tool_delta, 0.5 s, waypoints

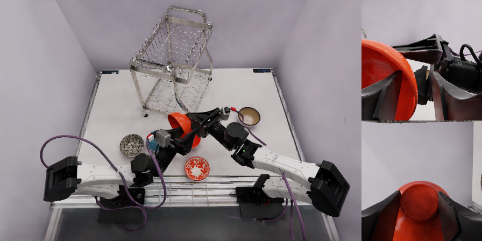R 18 663 411, -68 -1 73, -2 100 -1, 48. L 11 640 348, 56 -35 75, 72 -25 -65, 40. Camera 949, -2 86 52, 100 3 0

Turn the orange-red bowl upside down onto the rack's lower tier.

R609507489505498457458 L470472422502481524501
